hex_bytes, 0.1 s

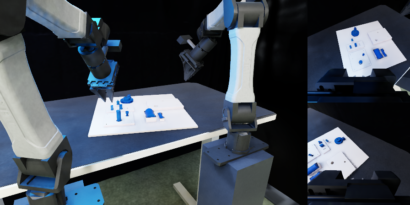R 155 220 913, -56 75 37, 55 0 84, 26. L -152 222 632, 11 76 64, 99 0 -17, 21. Camera 344, 0 35 94, 100 1 0

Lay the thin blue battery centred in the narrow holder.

800800800800800800A5F805803802800800800B2F
